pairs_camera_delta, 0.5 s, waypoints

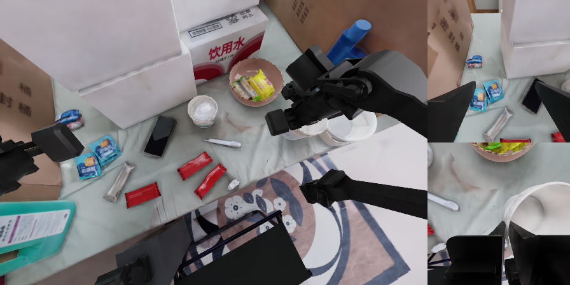R 233 -62 475, 3 12 99, 96 -29 1, 2. L -354 -8 326, -27 -47 84, 94 -33 12, 86. Camera 594, 0 -32 -95

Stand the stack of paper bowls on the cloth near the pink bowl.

R: position x=-36 y=+73 z=+9 rotation rx=-0.8 ry=-4.9 rz=-16.7 grip=-2 | L: position x=+0 y=+0 z=+0 rotation rx=+0.1 ry=+0.0 rz=+0.0
